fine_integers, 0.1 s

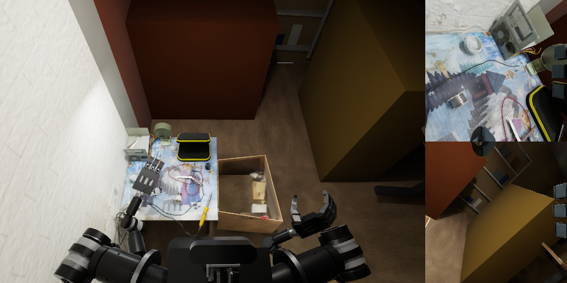R 339 -470 327, 93 -1 -38, 2 100 0, 114, tips -112 -40 144, -161 -173 131, -136 -196 131, -109 -214 123. L 505 326 176, 22 14 -96, 92 28 26, 114, tips -112 41 144, -161 174 130, -136 197 129, -110 216 121. Camera -116 42 1588, 53 -3 -84, -1 -100 3
33898,-46978,32747,190,19559,-77,11400,-11171,-4047,14410,-16105,-17305,13066,-13610,-19553,13080,-10913,-21393,12289,50480,32576,17621,17862,24334,3754,11400,-11166,4145,14407,-16061,17404,12983,-13617,19705,12932,-10984,21619,12096

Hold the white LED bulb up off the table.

33979,-46672,32799,188,19556,-75,11400,-11171,-4046,14410,-16083,-17281,13078,-13571,-19508,13102,-10903,-21381,12295,50417,28281,12929,20996,22645,3566,11400,-11155,4145,14409,-16041,17382,12994,-13612,19699,12935,-10964,21594,12109
